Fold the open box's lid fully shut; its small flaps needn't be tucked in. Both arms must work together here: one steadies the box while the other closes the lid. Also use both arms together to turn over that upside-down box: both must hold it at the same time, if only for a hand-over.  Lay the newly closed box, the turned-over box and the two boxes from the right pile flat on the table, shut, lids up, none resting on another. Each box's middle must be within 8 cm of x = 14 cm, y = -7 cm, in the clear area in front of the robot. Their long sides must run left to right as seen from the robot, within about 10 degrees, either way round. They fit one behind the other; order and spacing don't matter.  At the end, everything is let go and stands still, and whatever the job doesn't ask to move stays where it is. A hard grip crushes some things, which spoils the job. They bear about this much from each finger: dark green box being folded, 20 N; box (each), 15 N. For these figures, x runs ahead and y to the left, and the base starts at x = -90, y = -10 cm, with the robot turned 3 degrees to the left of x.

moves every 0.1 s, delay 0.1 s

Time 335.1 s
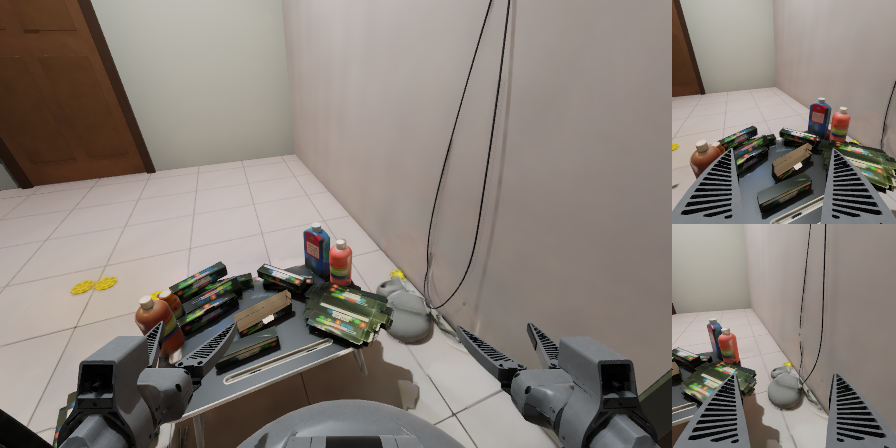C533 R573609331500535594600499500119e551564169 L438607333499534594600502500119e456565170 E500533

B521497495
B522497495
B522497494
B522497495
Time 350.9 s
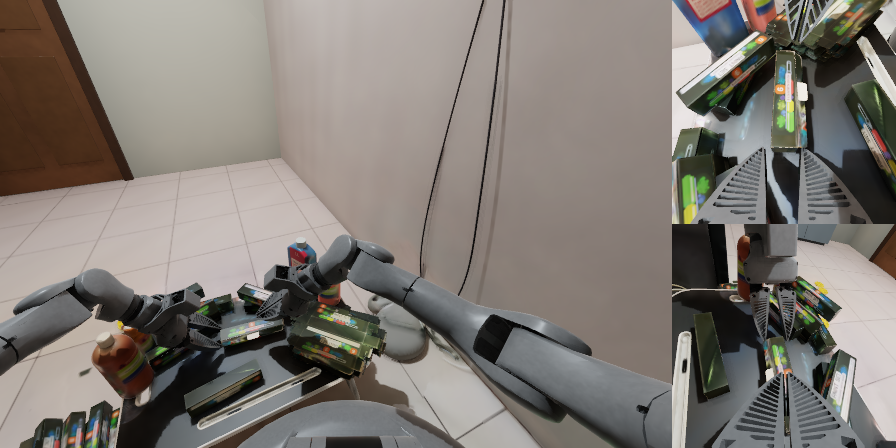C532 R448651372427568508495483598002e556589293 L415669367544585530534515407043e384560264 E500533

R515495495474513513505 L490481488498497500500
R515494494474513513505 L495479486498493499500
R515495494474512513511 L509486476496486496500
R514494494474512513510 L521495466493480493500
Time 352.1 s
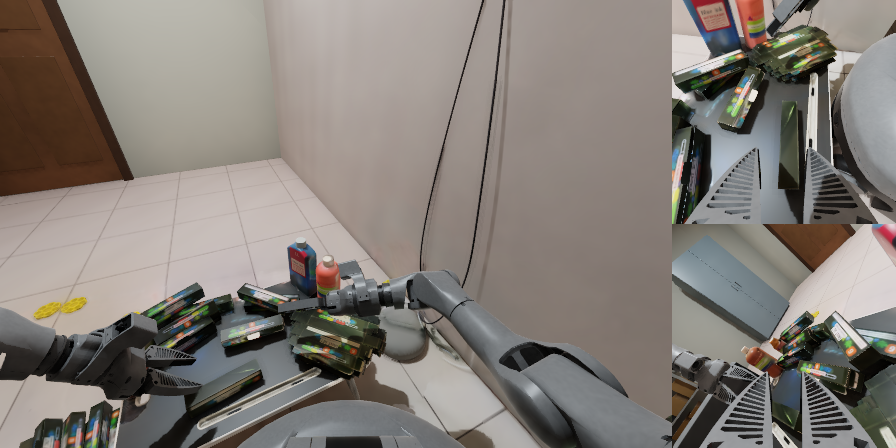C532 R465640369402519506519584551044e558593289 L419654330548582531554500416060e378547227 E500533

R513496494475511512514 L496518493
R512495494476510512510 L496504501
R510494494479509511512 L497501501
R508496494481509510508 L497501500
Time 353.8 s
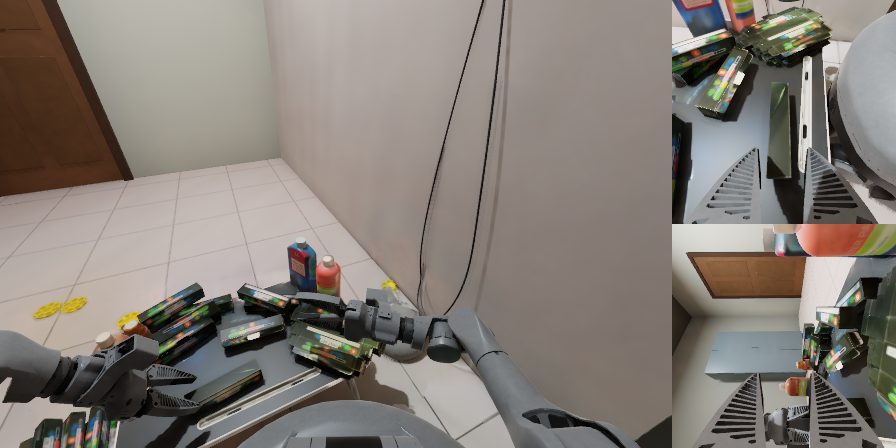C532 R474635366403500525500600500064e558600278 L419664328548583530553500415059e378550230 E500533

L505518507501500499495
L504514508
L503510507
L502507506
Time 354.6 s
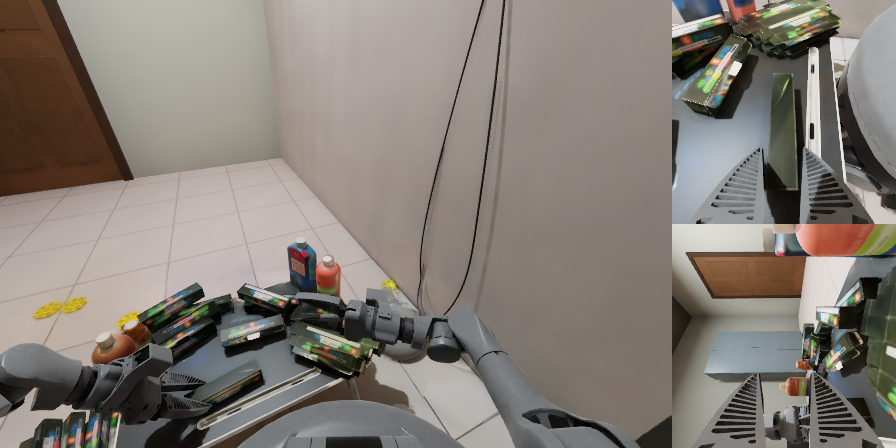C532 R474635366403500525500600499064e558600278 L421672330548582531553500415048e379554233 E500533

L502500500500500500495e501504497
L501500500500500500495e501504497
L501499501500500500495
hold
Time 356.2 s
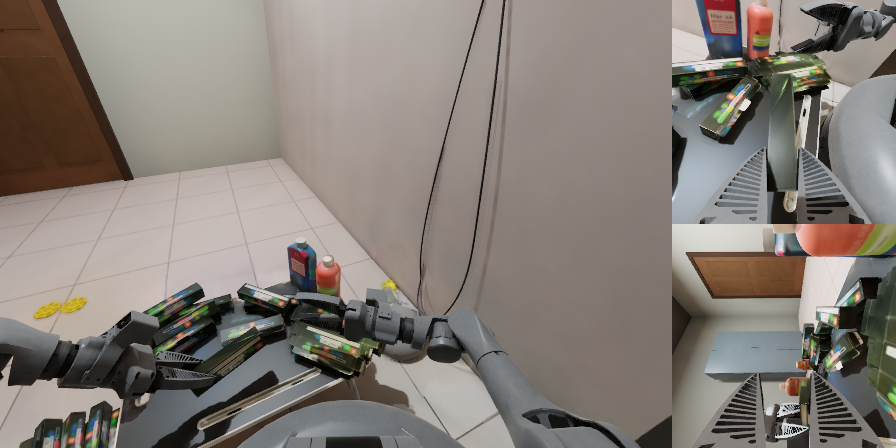C532 R474635366403500525500600499064e558600278 L429651335565569532564473428039e379554231 E500533

L518486521491484476500
L519488520491484476500
L520488519491484476500
L521489518491484475500
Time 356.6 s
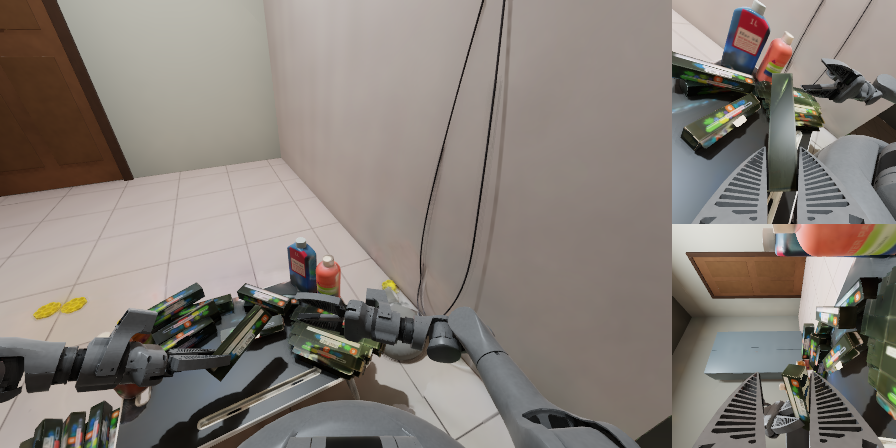C532 R474635366403500525500600499064e558600278 L437646342577550540564443448039e382563234 E500533

L520490518491484475500
L520490518490484476500
L521491517490484476500
L521491516490484475500
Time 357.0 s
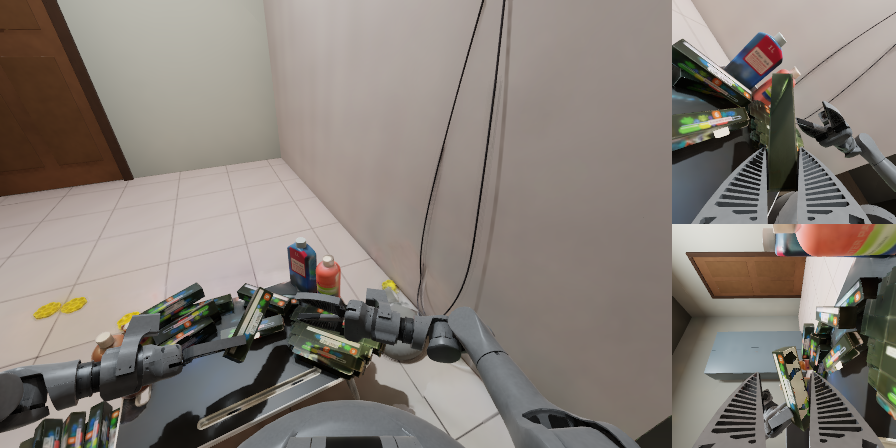C532 R474635366403500525500600499064e558600278 L445641349580529553549418470039e388575232 E500533

L520490516491484475500
L519491515491485477500
L518492514491486478500
L517493512493488480500
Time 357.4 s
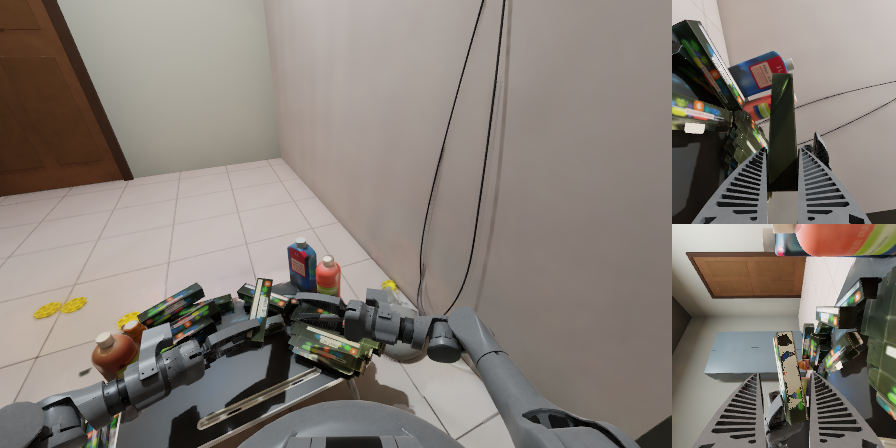C532 R474635366403500525500600499064e558600278 L452638355573511567524404490039e398586228 E500533

L516493510494489482500
L513494509494491484500
L512495507494492485500
L507497504497495492500
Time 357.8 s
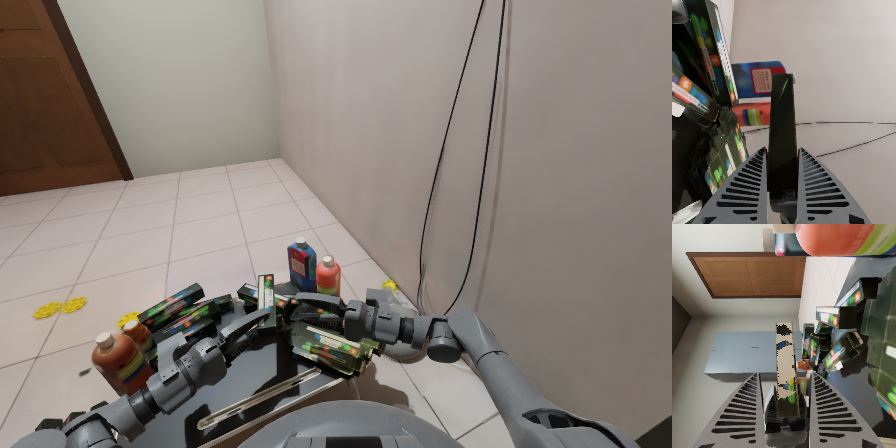C532 R474635366403500525500600499064e558600278 L457635360565502576503400500039e407593224 E500533

L503499501499498497500
hold
hold
hold
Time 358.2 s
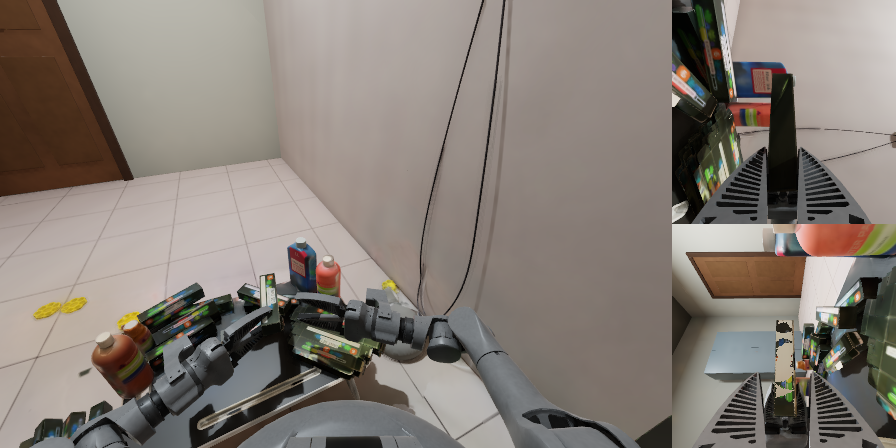C532 R474635366403500525500600499064e557600278 L458635360564501577501400500039e409595223 E500533

R488500503500500500495
R477500506500500500495
R471499508500500501495
R471499509500500500495
R474497509500499500495
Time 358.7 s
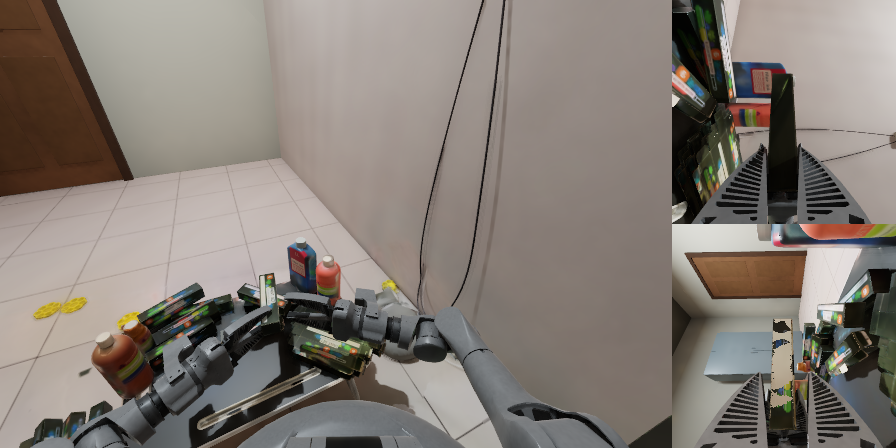C532 R464636368403500526500600499055e553598280 L458635360564500577500400500039e409595223 E500533

R476498508
R482497507
R485496505e497496505
R492498503500500500495e500499503
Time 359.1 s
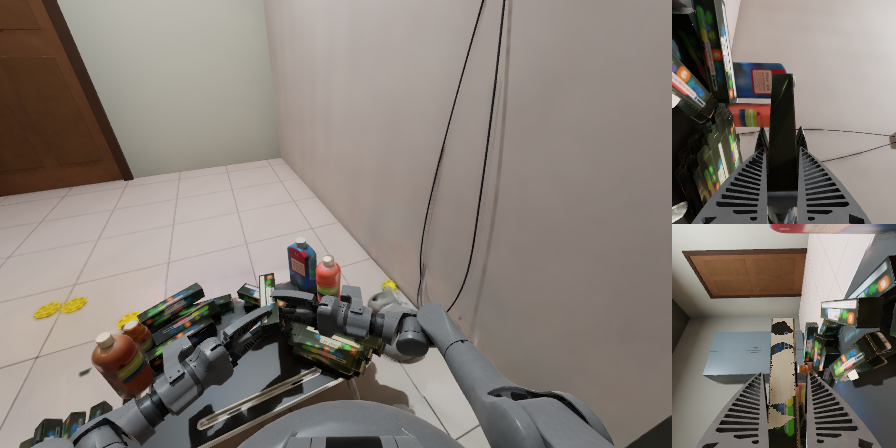C532 R455635369403500524499600498053e549595284 L458635360564501577500400500039e409595223 E500533

R501500505500501500495
R502499504500501500495
R501498503501500500495
R501497502501500500495
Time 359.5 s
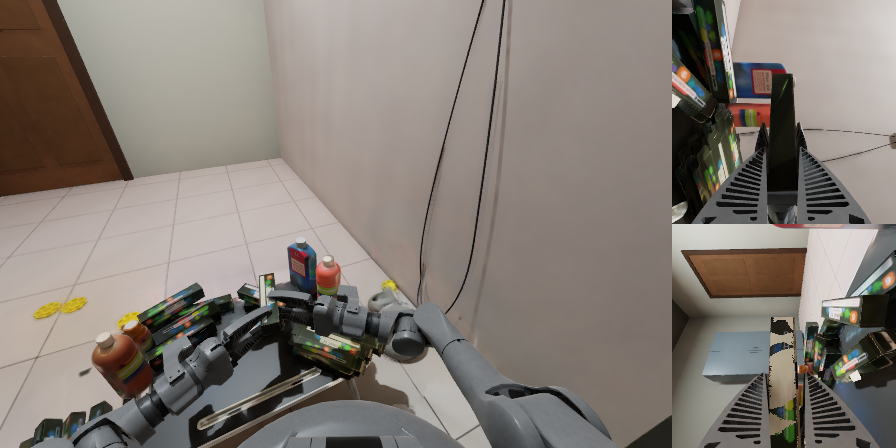C532 R456636370403500525500600498044e549595284 L458635360564501577500400500039e409595223 E500533

R500498502500500500495
R500500501500500500495
R500500500500500500495
hold
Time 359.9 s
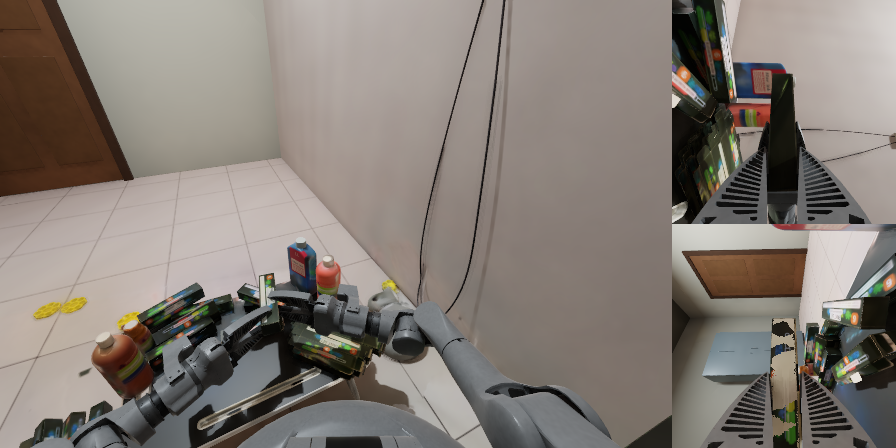C532 R456635371403500525500600499037e549595284 L458635360564500577500400500039e409595223 E500533

hold
hold
hold
R500500499500500500495
R500500499500500500495
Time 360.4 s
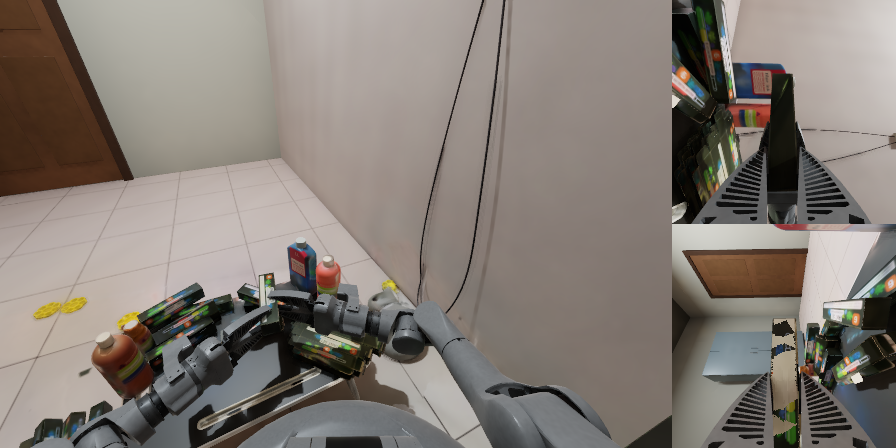C532 R456635371403500525500600499036e549595284 L458634360564500577500400500039e409595223 E500533

R500500500500500501495
R500500500500500501508
hold
L500501500500500500521
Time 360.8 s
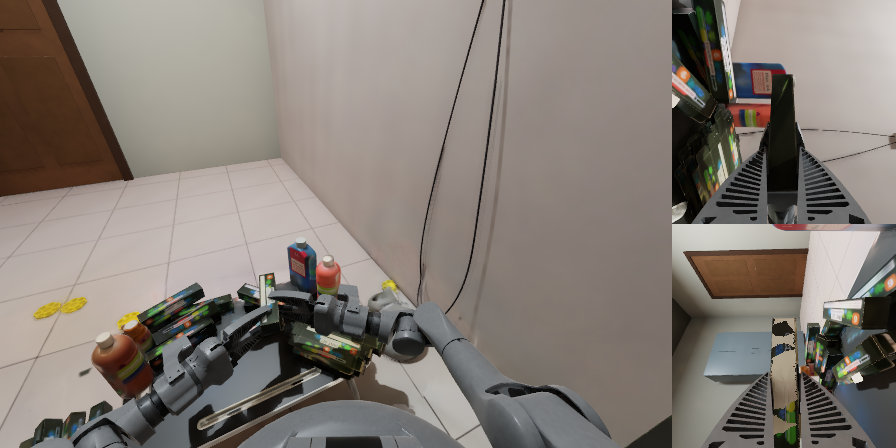C532 R456635371403500525499600499035e549595284 L458634360564500577500400500039e409595223 E500533

L500501500500500500521
L501500500500500500512
hold
hold
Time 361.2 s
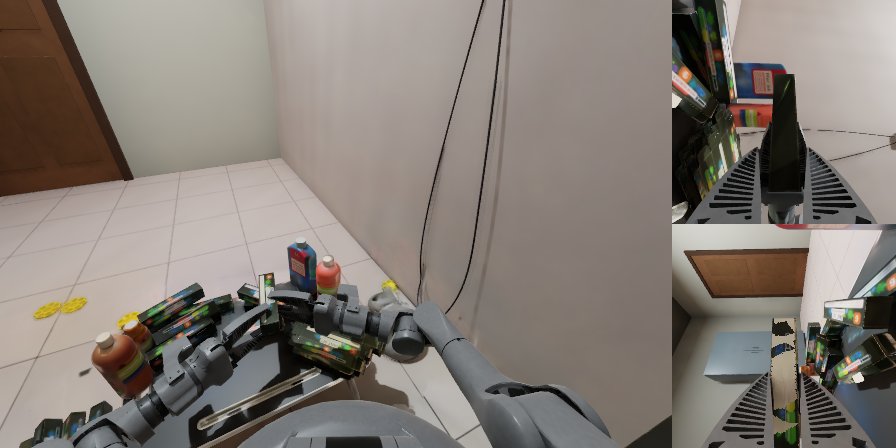C532 R456635371403499525499600499035e549595284 L458635360564500577500400501058e409595222 E500533

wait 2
L489500486
L477501472
L474499473502505509500
L478497480504510518500
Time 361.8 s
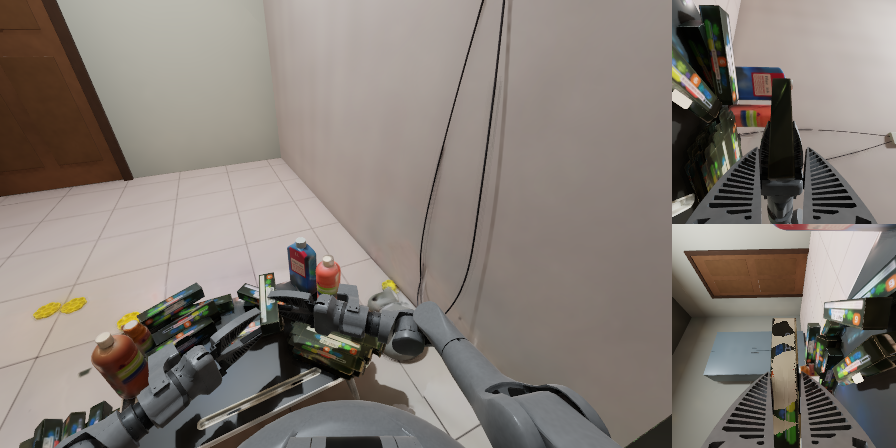C532 R456635371403499525499600499035e549595284 L451635353565502576504400499058e405591220 E500533

L487490498506512524500
L496489511506513526500
L499487518507514527500
L499486520507514527500
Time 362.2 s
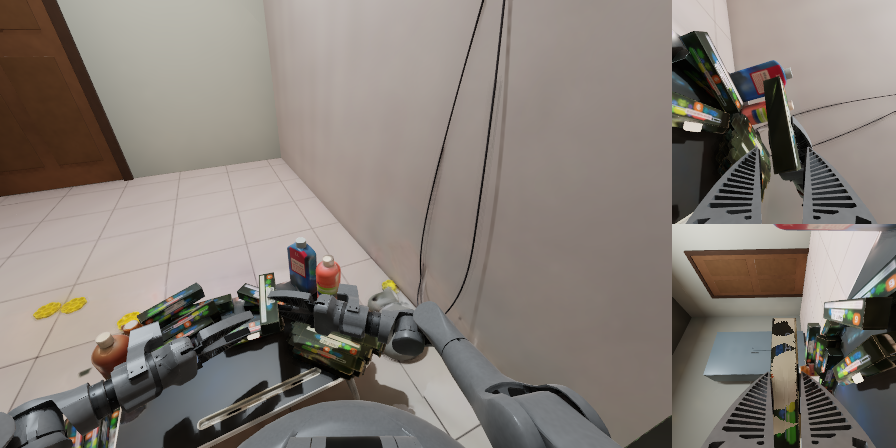C532 R456635371403499525499600499035e549595285 L447632355573521565538408488058e394581225 E500533

R498502498505497497500 L499486520508515527500
R496504496510494494500 L498487519508516527500
R497504498515492492500 L496485520508516526500
R497504498518490491500 L495485520508516526500
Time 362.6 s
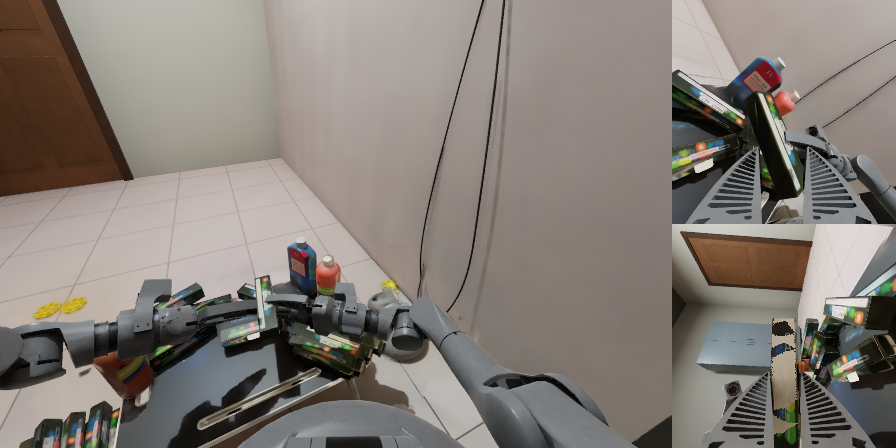C532 R454637368402504517506599512035e550593287 L446628362573544552564430469058e385570238 E500533

R497504498521489489500 L493485520508517526500
R496503499523488488500e507492513 L491484521509517525500
R494503497525487488500 L487482523509517525500
R496503499525487488500 L486481524510518524500
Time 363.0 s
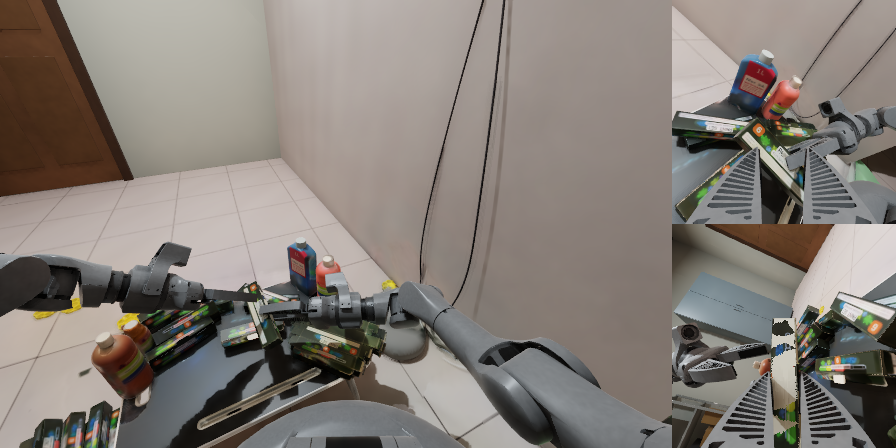C532 R451641365402518502517588544035e552590292 L444627367565564540574458447058e381555253 E500533

R494502497525487488500 L484477526510518524500
R493502497525487489500 L484476527510518523500
R493504496525487489500 L483474528511520522500
R493504495524487488500 L483474528511521521500
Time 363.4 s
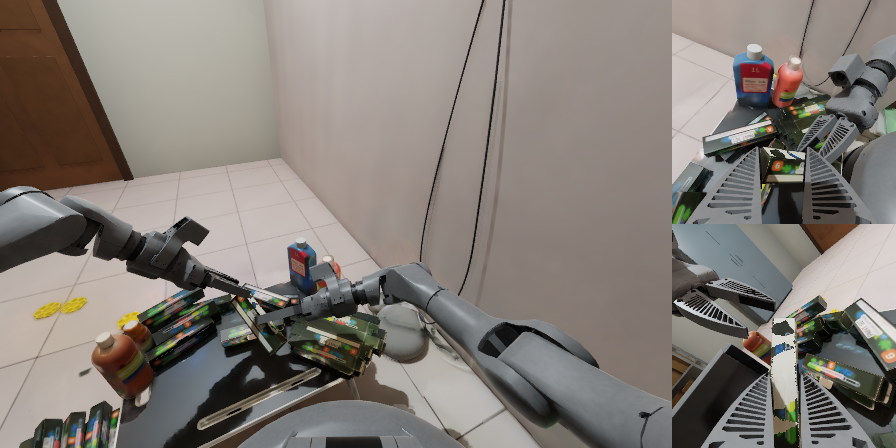C532 R449645362407535492518564574035e554589294 L437624374551581531564489424058e381543267 E500533

R493504496524487488500 L482474528510521520500e507484528
R493504497525486488500 L482476527509521519500
R493504497525486488500 L482479525508522519500
R492502497525487488500 L480482523507523518500
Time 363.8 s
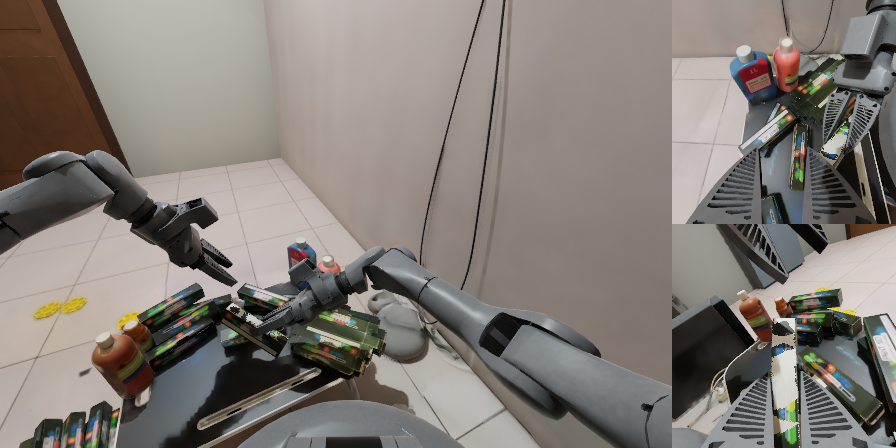C532 R447648359417555490510532594035e557588295 L428619382534590526537513408058e383537278 E500533

R492503496524487488500 L477484521506524517500
R492503495524487488500 L475486520505524517500e509463522
R493503497523488489500 L470480523505523515500
R493503497522488490500 L468472528506522513500
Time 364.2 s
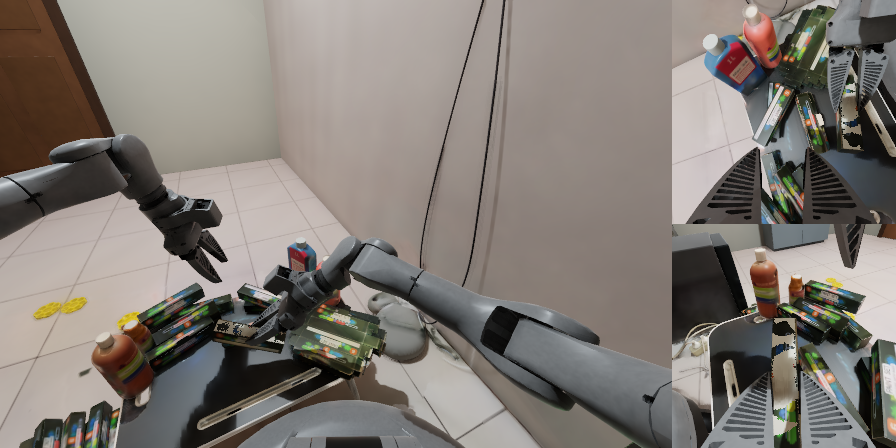C532 R444651357429571497493498600035e560587296 L418619387520596520499520402058e387528287 E500533

R494503498520489490500 L472479522504520512500
R494502498518490491500 L475482519503519511500
R494502499516492493500e498500500 L478486515502517509500
R494503499514493494500e498501499 L481488513502515508500
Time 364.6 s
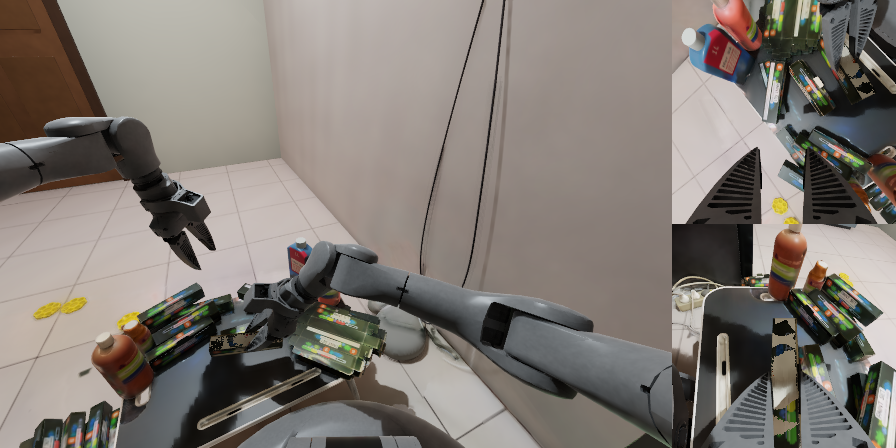C532 R442653356439579507477474594035e561586297 L408615393510598518470520407058e392519294 E500533

R495509495509495495500 L489493507501508504500
R496512498507497497500 L497496503
R497506501504499499500 L499498501e503491502
R497501499 Le503491502
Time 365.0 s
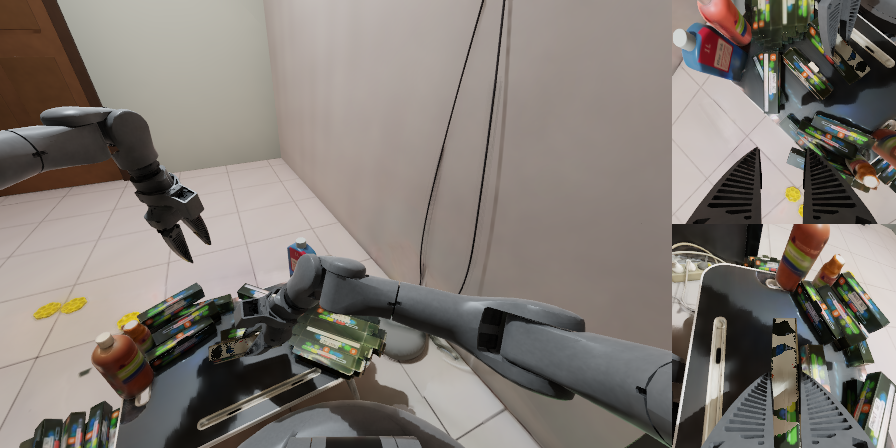C532 R442657355443581512470466589035e560587297 L405615393507598517462518409058e394516296 E500533

R498500499 L501492504
L501496502
L499502498
hold
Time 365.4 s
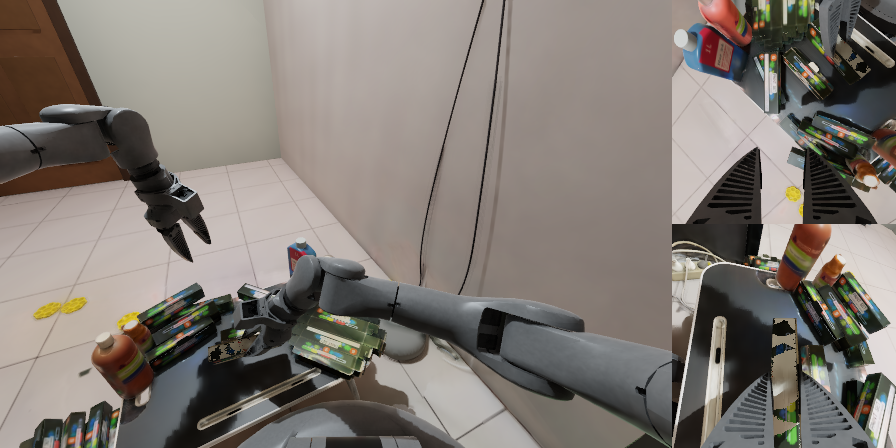C532 R441657355443581512470466589035e560587297 L405613395508598518462520410058e395515297 E500533

hold
hold
hold
hold
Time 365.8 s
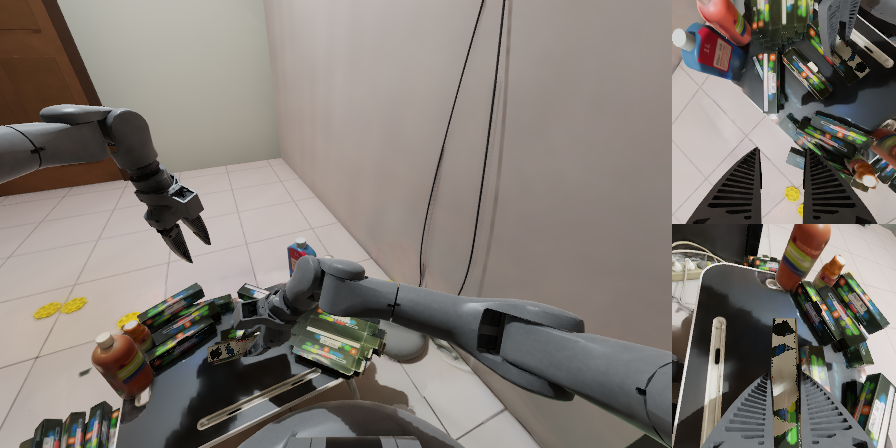C532 R441657355443581512470466589035e560587297 L405613395508598518462520410058e395515297 E500533

hold
R499508504
R497516508
R497521508500499499500
R497521508
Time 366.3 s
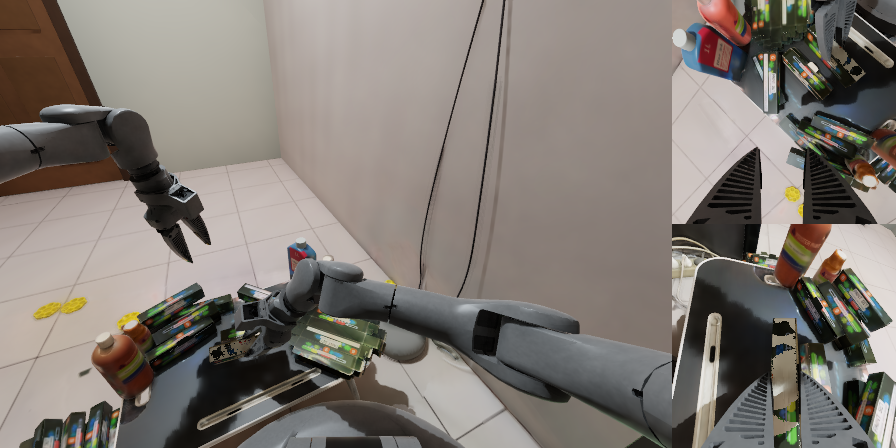C532 R440662357443581512470466589035e558587296 L405613395508598518462520410058e395515297 E500533

R497518508
R498515507
R498511504
R499509502
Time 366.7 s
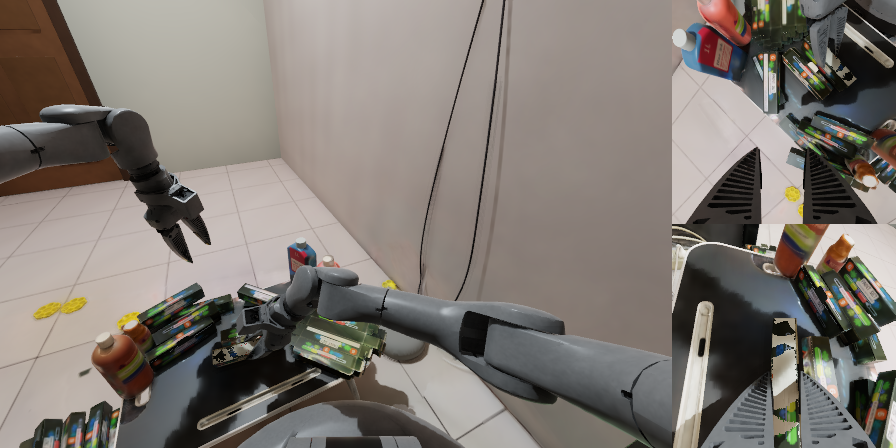C532 R440668360443581512469466589035e554587296 L405613395508598518462520410058e395515297 E500533

R499505501500500500514
R500503500500500500511
R500501500500500500506
hold
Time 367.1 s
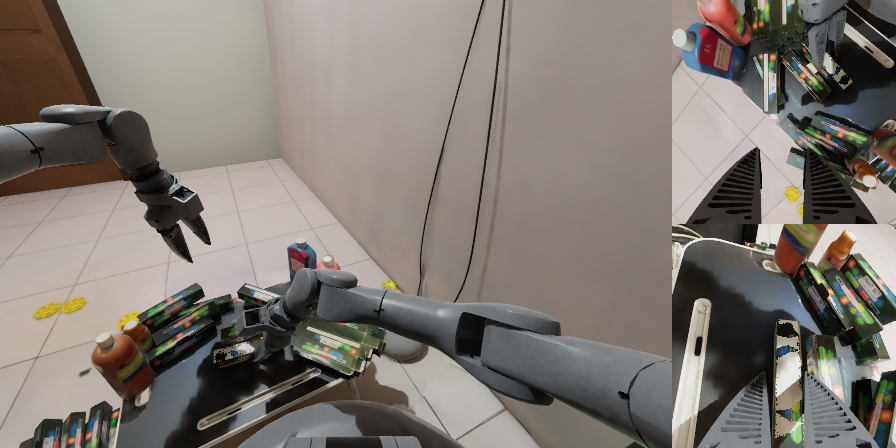C532 R439669360443581512469465589046e553587295 L405613395508598518462520410058e395515297 E500533

hold
hold
hold
hold
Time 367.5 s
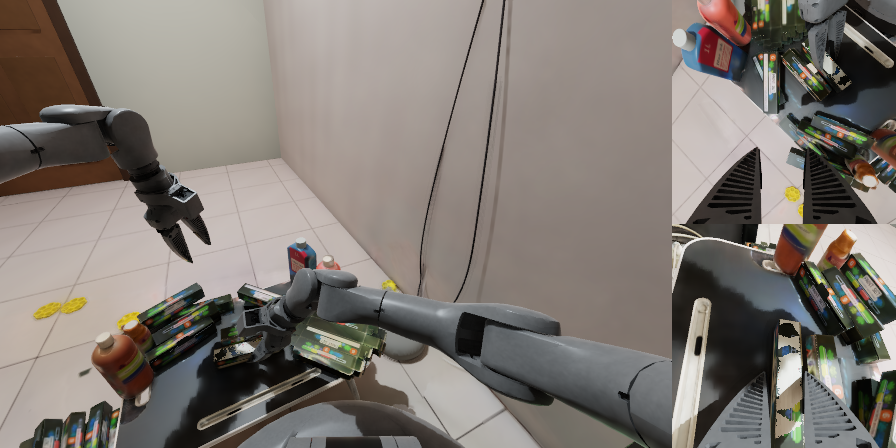C532 R439670360443581512469465589046e553587295 L405613395508598518462520410058e395515297 E500533

hold
hold
hold
hold
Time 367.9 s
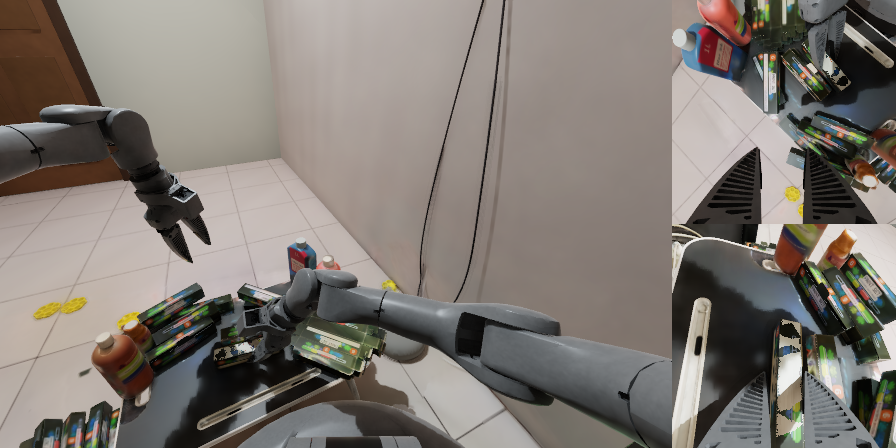C532 R439670360443581512469465589046e554587296 L405613395508598518462520410058e395515297 E500533

R503492498 L508509502
R505484495 L517518504
R515474494503499500500 L528529505
R522467495507498501500 L533535506
R535465495515496502500 L536540507499501501506e518508519
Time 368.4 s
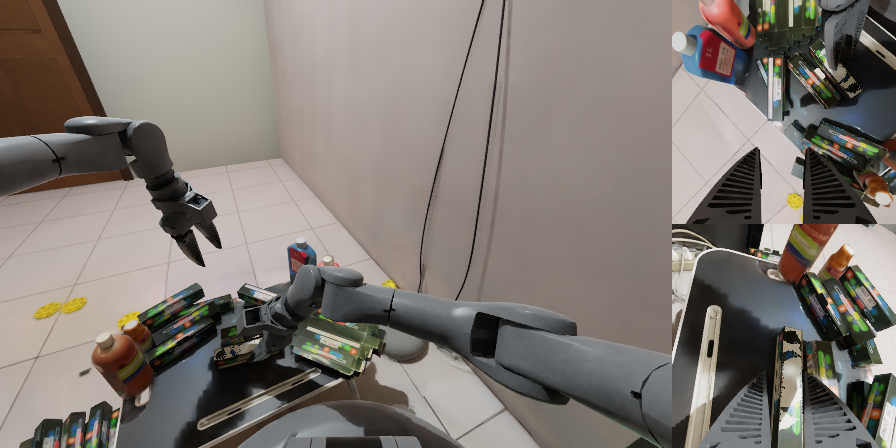C532 R443660356442580514467461586046e565588295 L414622398508598519463521409058e398518300 E500533

R544466494521494504500 L538541507499501501506e521509521
R550471492523493504508 L538532510500501500505
R550474492524492504508 L536533508
R546476492523492504509e565492461 L529534504
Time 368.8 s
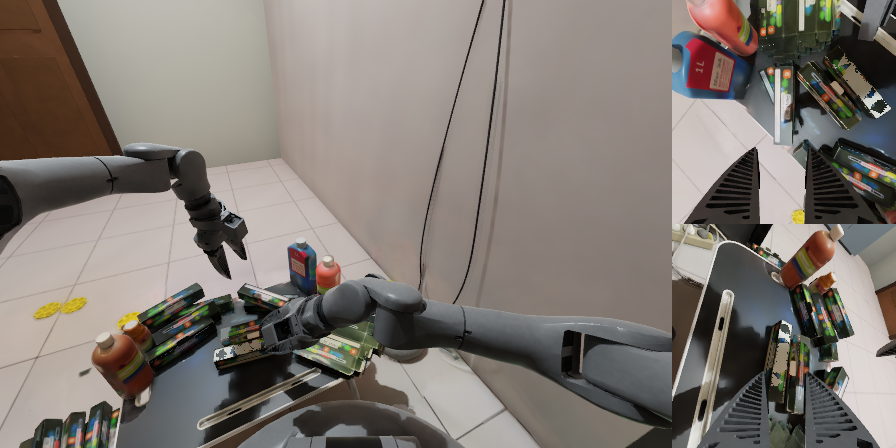C532 R459646355434568533463433564053e590587287 L427636401508598519463520409064e405522307 E500533

R544478491521493504505e557488460 L525532502
R539481491518494503508 L515531500
R536484492517495502506 L508530499
R531486494515495502505 L503519498
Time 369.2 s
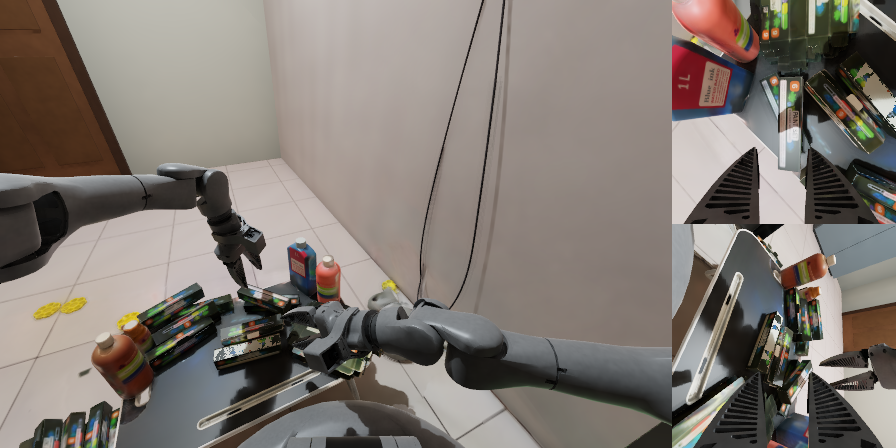C532 R474636353427552544462416538062e610582274 L434647403508598519463520409064e410527311 E500533

R528488494513495502500 L502509497
R517494496507497501500 L500503498
R508500497 L500502499
L500502499
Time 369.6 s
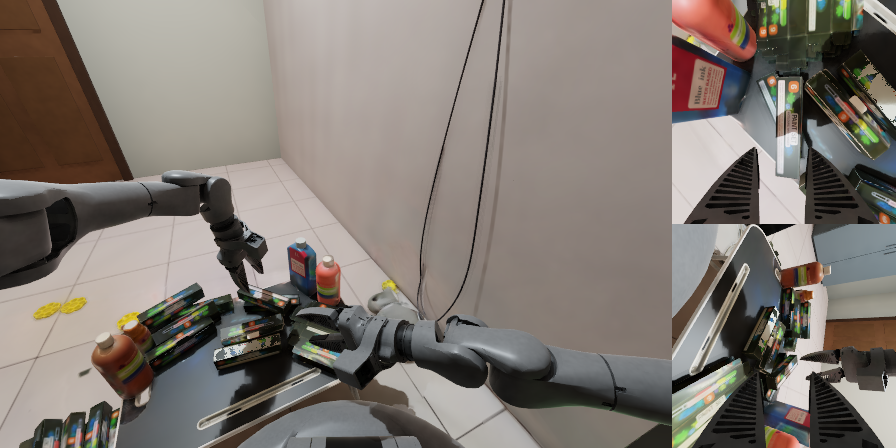C532 R481633351424546547462411527064e618576268 L434649402508598518463520409064e412528312 E500533

L500502499
L500502499
hold
hold
